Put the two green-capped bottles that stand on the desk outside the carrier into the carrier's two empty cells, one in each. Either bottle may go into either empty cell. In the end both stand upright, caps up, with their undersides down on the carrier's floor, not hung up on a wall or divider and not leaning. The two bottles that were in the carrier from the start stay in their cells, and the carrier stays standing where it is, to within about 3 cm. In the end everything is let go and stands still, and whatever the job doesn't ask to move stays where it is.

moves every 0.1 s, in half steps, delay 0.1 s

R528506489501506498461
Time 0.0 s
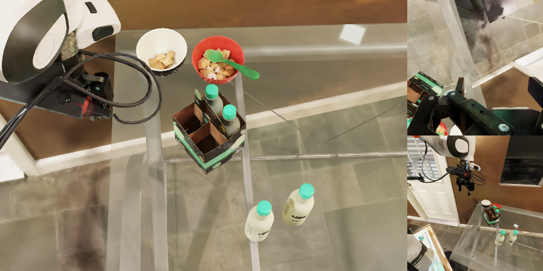C565 R442690352490599489403493525087e412595248

R555512480501512498461
R557512479501512498464
R574516475502516494473
R583518474505516493483
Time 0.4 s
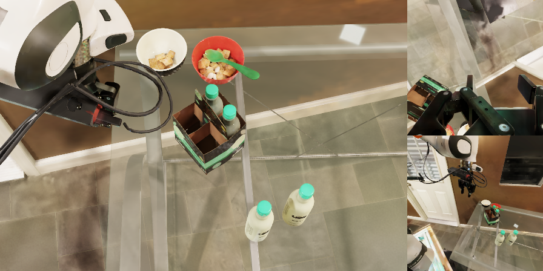C565 R448692350489599489405493530056e412595248

R593522470505518493492
R578518475503516493500
R581518474503516493500
R583520474503516493500
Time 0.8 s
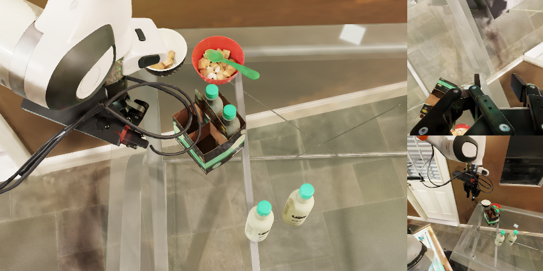C565 R460694346490599491408494539048e413595248

R591522471503518493500
R578520475502514494500
R581522474502516494500
R586522473503516493500
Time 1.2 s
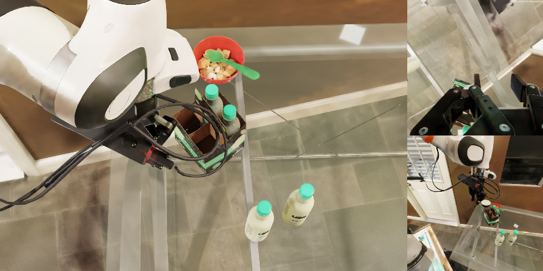C565 R471697342491599493412495547048e414595248

R593524470503518493500
R578520475502514494500
R581522474502514494500
R585524475503514493500
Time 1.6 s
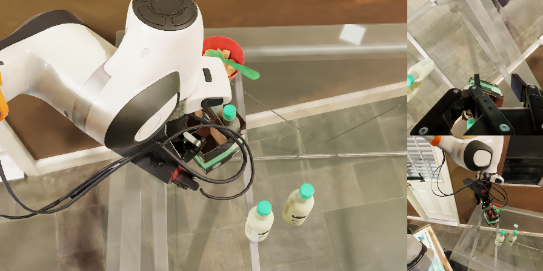C565 R481699338492600495416496554048e416595250

R594526472501516492500
R580520475500514494500
R583522474500514494500
R589522476500514494500
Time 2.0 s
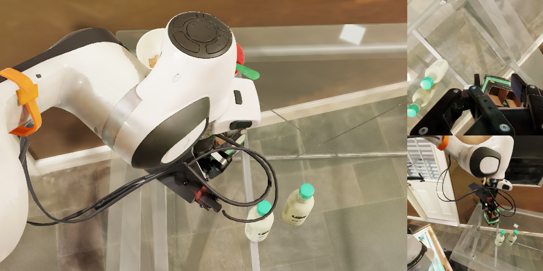C565 R491703334493600497421497561048e419595252

R600524474501516492500
R587520480500514494500
R588524478500514494500
R590526479500514494500
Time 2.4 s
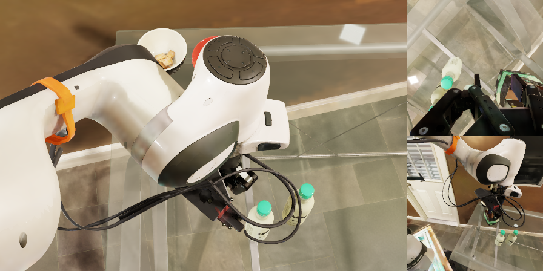C565 R502707330495600498426498568048e422596255

R592528478500516494500
R584526481500514494500
R572528485500512494500
R559528493501510496500
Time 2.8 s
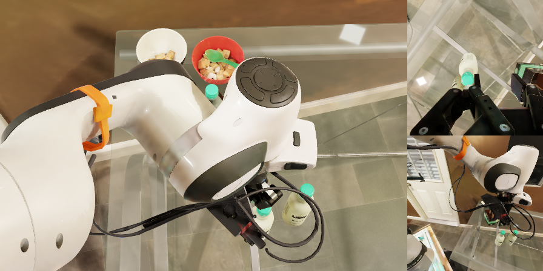C565 R512711326497600499432499573048e426597259

R549526495501510496500
R541524499503510497500
R536518501503508497500
R532514502503508499500
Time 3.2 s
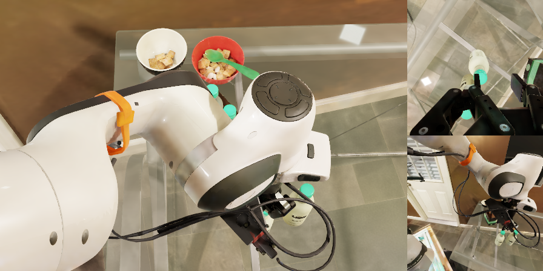C565 R518715324499600498435500576048e430597262

R529512503503508499500
R529510503503508499500
R529512503503508497500
R526510504503508497500
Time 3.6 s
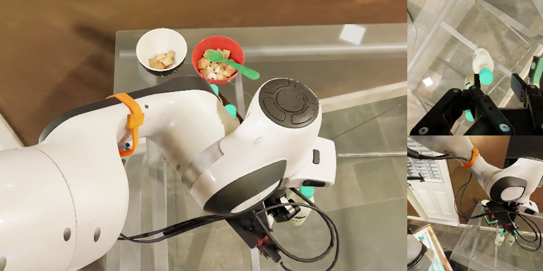C565 R520718323499600498436501577048e432598264

R522506504503508499500
R518502505504506500500
R517498507504506500500
R515498506
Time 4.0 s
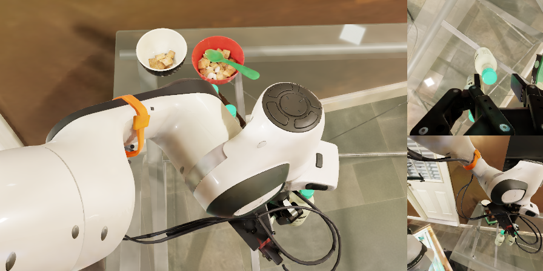C565 R521719323499600499438501578048e432598265

R515498506
R513498505
R509500504
R506500502
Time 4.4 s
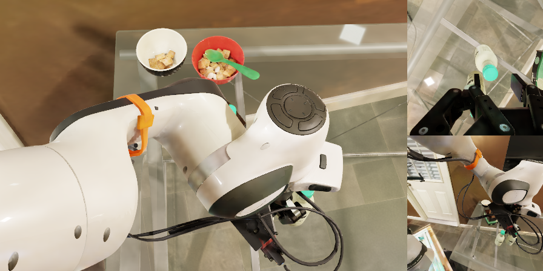C565 R523718323500600500439500579048e433598265

hold
hold
hold
hold
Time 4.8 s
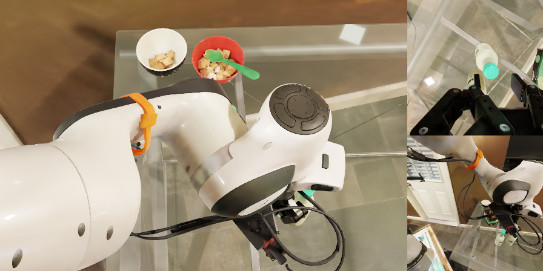C565 R523719323500600500439500580048e434599266

R500514500
R502528501
R502544501
R501558498
R499562497
R495560496
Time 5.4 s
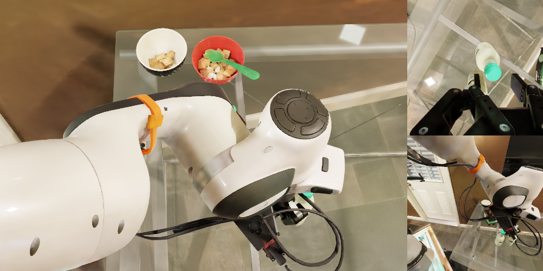C565 R524724324500600500440500580048e436600268

R493542495500496500460
R493524495500494500460
R491510496500494500460
R490502498502494501464
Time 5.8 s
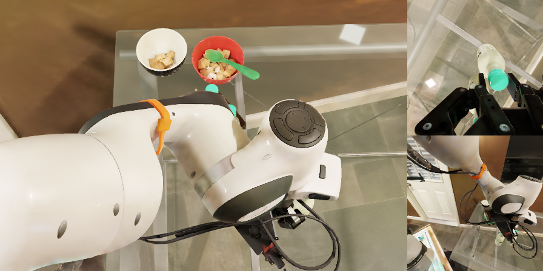C565 R525730324500600499440500580031e438601271

R490500498502496501474
R490500498502496501475
R487478499502496501475
R485456501
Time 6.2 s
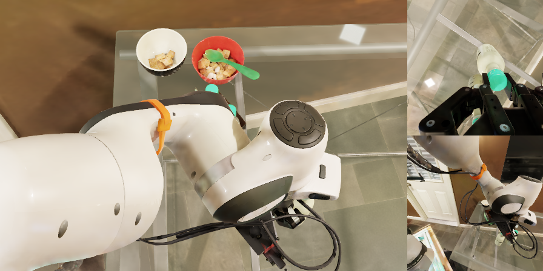C565 R525730324500600499439500579025e438601271

R472416517
R459378529
R441354548
R432344559
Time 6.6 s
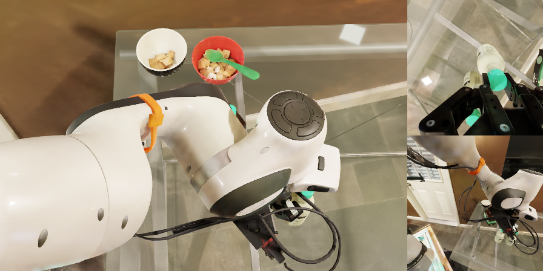C565 R521720328499600502438498578025e434599267

R420354568494504498490
R415368570494506498490
R419396565493506497490
R428420558492506499490
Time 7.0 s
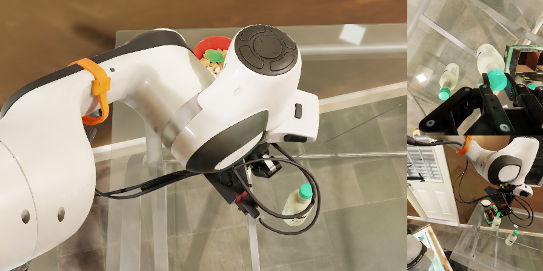C565 R509702340499600504437496578025e426597261

R437436551490506498490
R460454532490506498490
R460460536491506496490
R457462544491506496490
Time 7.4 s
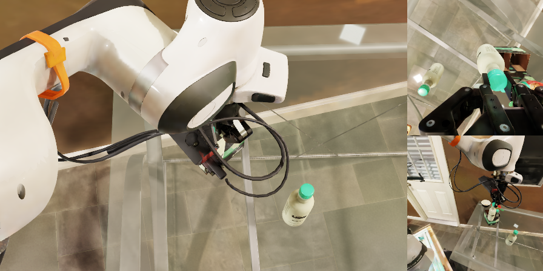C565 R500696349498600504437496578025e423596260

R449462553491506496490
R459466544493506497490
R463472550493506497490
R470480555493506497490
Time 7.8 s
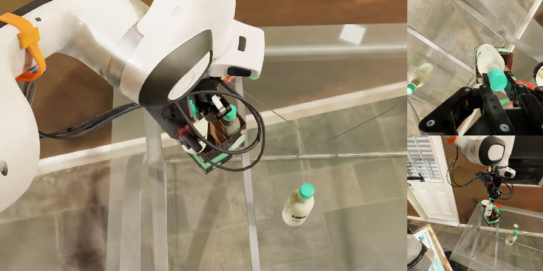C565 R493693356498600504437496578025e423596261

R473484558491506496490
R475486559490506498490
R485488544490506498490
R501494535492508499490
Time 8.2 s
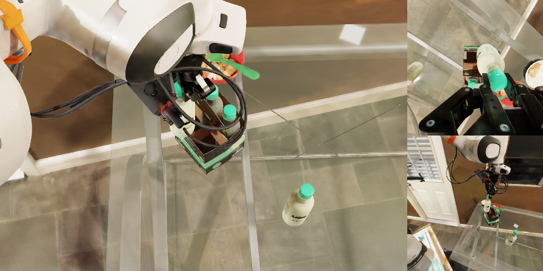C565 R487692365499600503437497577025e423597264

R511498528493508497490
R515500527493508497490
R513500527493506497490
R511498526494506498490
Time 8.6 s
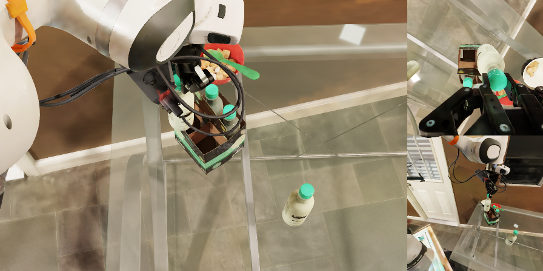C565 R488694368499600502437497578025e425598268

R510498525494506498490
R510496525494506498490
R509496527494506498490
R508494523495506496490
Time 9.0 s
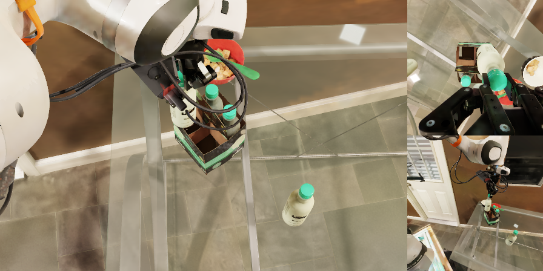C565 R489695370498600502437497578025e426598270

R506492517495506496490
R504490512495506496490
R505488510495506496490
R503488508495506496490
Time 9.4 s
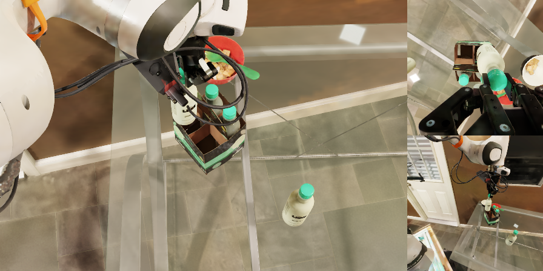C565 R489696372498600502437498578025e427599272

R505488504494504498490
R503492499
R503496497
hold
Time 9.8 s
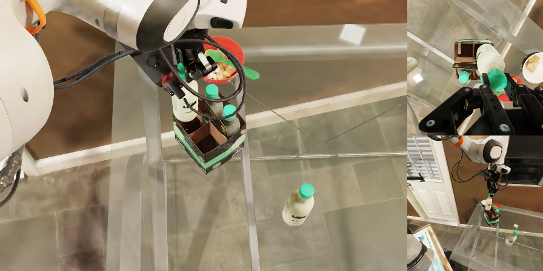C565 R489694373500600500439499579025e427599273

hold
hold
hold
hold
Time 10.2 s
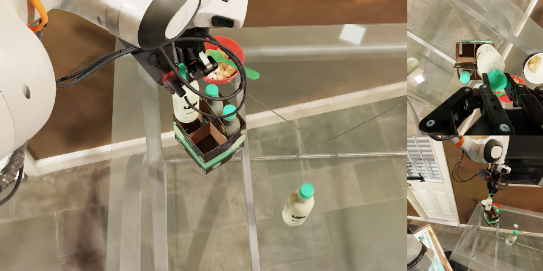C565 R490694373500600499439500579025e428600274

hold
R507506505
R515510512
R518520515
R521530517
R518538514
R517542511
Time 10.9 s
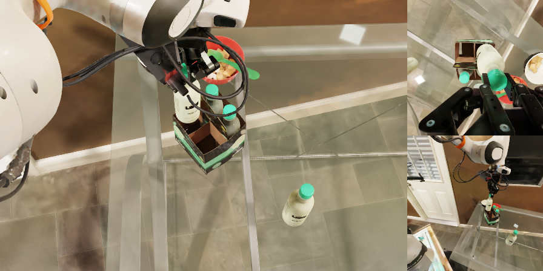C565 R490697374499600498439501579025e429600276

R515544510
R512544507505500498490
R511546504505500498490
R508548501505500498490
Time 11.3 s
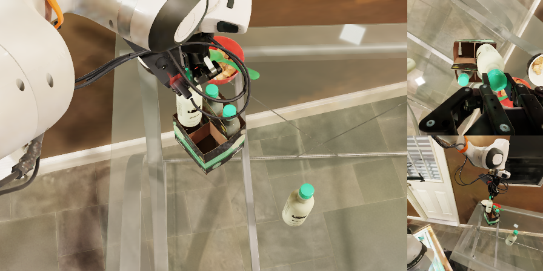C565 R491702375499600497439501579025e430602279

R505566498505500498490
R503582497505500498490
R502592494505500498490
R501590496507500498490
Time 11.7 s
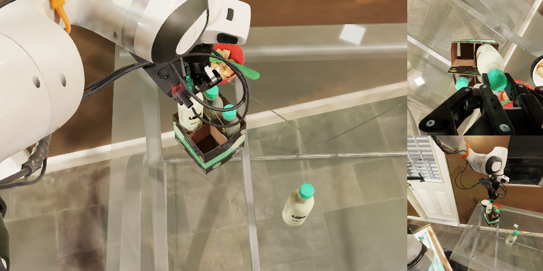C565 R492711376499600497439502579025e432603281

R501578496507500498490
R501554496507500498490
R501542496507500498490
R500532496506500500490
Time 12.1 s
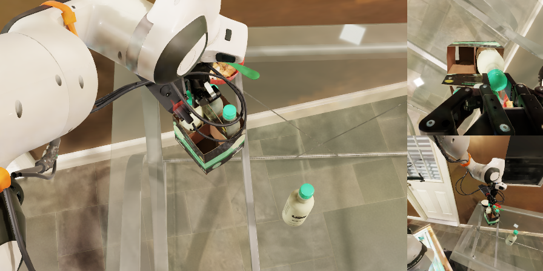C565 R492723375500600497439502579025e434605285

R500530496
R499528497
R499528497506500500490
R499528497506500500490
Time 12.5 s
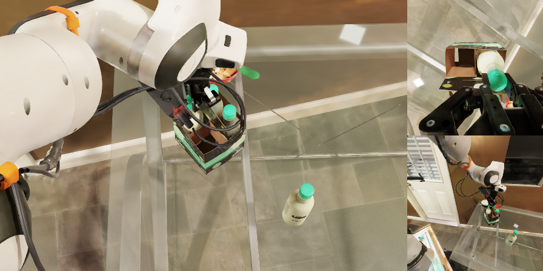C565 R492726375500600497439502579025e435606286

R499526497506500500490
R499526497506500500490
R499520497507500498490
R499514497507500498490
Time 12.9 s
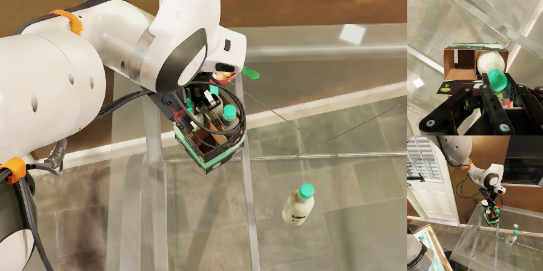C565 R492729375500600497439502579025e435606287

R499510497506500500490
R497506497506500500490
R497504497506500500490
R497504497506500500490
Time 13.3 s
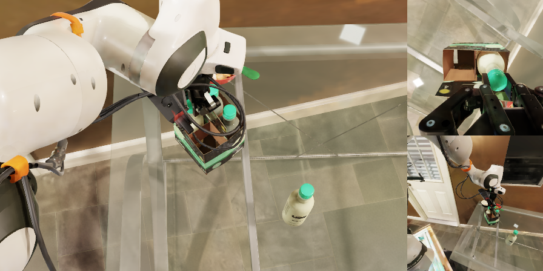C565 R492730375500600498439502579025e435607287

R497502497
R497502497
R497502497
R499502497
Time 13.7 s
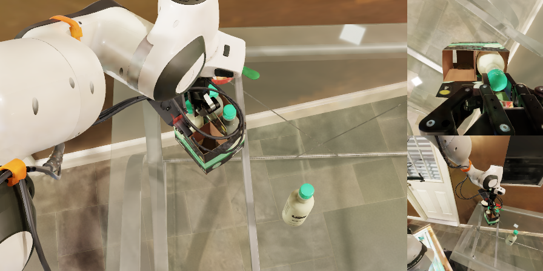C565 R492730375500600500440500580025e435606287

hold
hold
hold
hold
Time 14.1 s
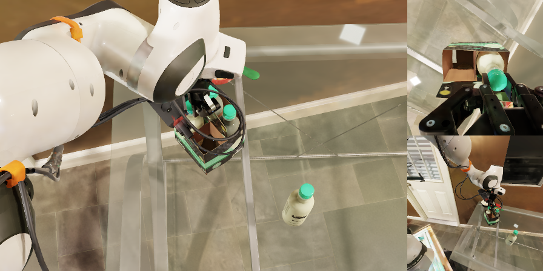C565 R492730375500600500439500579025e435606287

hold
R498502499498500499523
R498502499498500499523
R498500499498500499523
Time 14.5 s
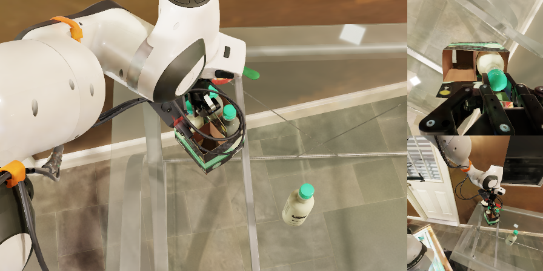C565 R492730375500600500439500579029e435606287

R500500500500500500515
R501474503500500500507
R501452503
R511412494
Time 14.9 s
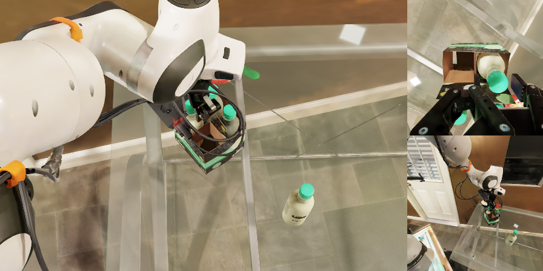C565 R492730375500600500439500579048e435606286

R522378481
R543388461
R560412444
R572444431
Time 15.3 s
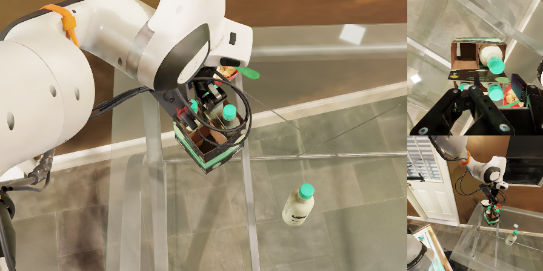C565 R496715372501600502439499579048e433603280

R555472446
R554486448
R555492446
R562492440
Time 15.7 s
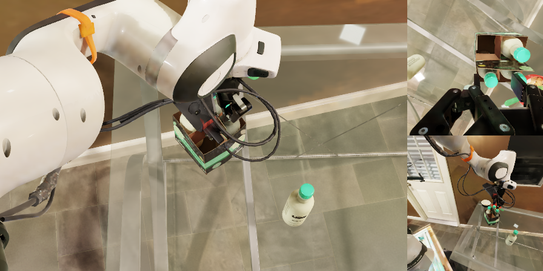C565 R504712365501600502439499579048e433602277

R552492449
R554492448
R557492447
R564492441
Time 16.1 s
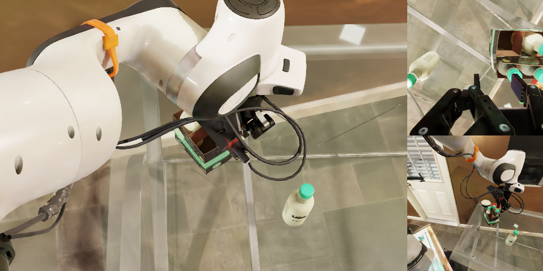C565 R513712357501600501439500579048e435602276

R552492454
R555494453
R559494452
R570494446
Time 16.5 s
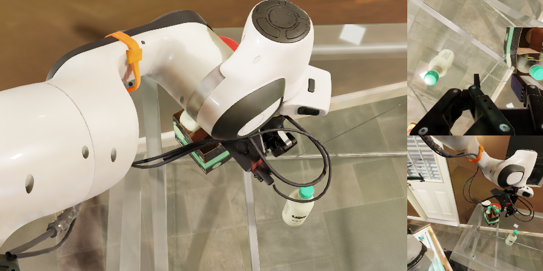C565 R521712349501600501439500579048e436602274

R559494459
R564498456
R566500457
R569502456
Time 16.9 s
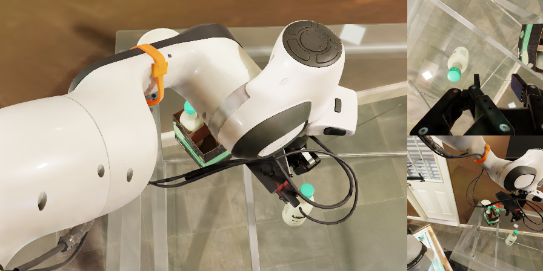C565 R530712341501600501439500579048e438602273

R563502460
R552512471
R540520481
R530524488
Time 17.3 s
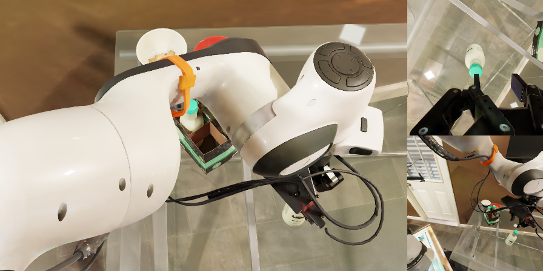C565 R537713334501600501439500579048e441603274

R526524493
R527518496
R529514496
R529512496
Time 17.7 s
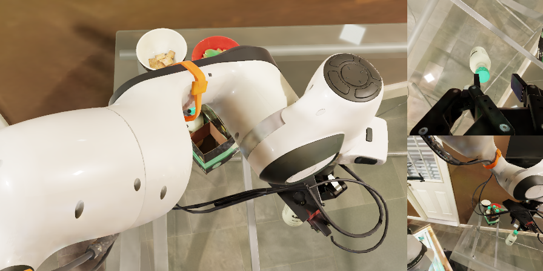C565 R539717332499600500439500579048e444605275

R531514497
R531514497
R528510500
R525506501
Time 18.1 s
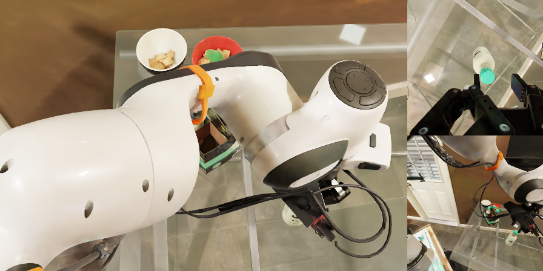C565 R540719331499600500439499579048e445605276

R522502504
R519500505
R519498505
R519498505
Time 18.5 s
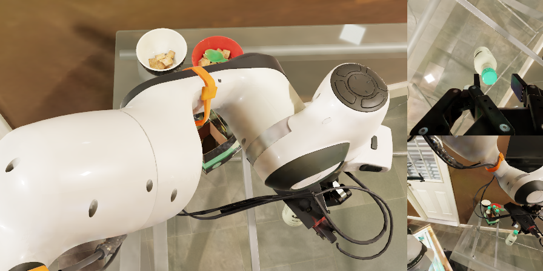C565 R541720331499600500439500579048e445606276

R518500505
R512502502
R506502500
hold
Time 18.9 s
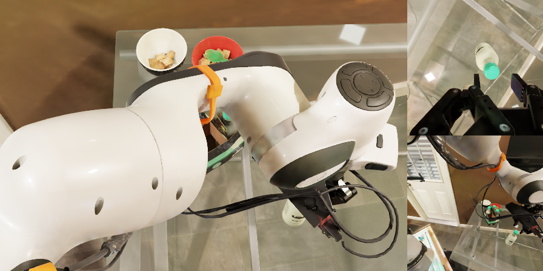C565 R543720331500600500439500579048e447606277

hold
R496498499
R494496498
R494498498
R494498498
R494498498
R494498498
R494498498
R494510498
R494522498
R494540498
R494554498
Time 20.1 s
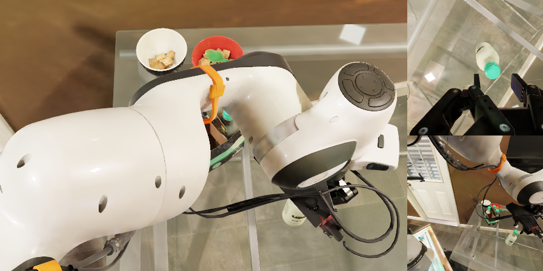C565 R543720331499600500439500579048e447607278

R498560499
R504560501
R506546502501502496460
R505530504501502496460
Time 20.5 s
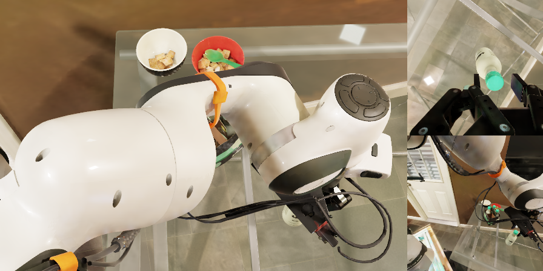C565 R542728331498600499439499580045e449608279

R505516504501500496460
R505510504502500494464
R504508506502500494473
R504508506502500494475
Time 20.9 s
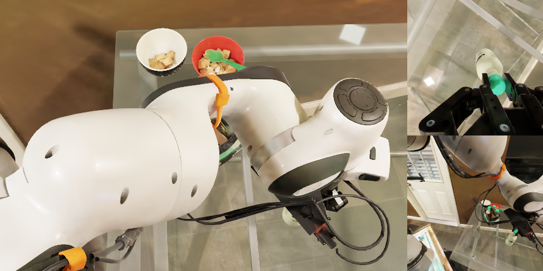C565 R543729331498600499440499580025e450609280

R500486506501500496475
R494466504501500498475
R474426511
R459386518
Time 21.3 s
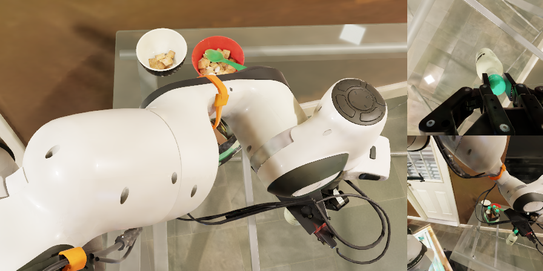C565 R543728331499600500439500580025e448608279

R432358527
R414342529
R428378515
R416392512496504499490
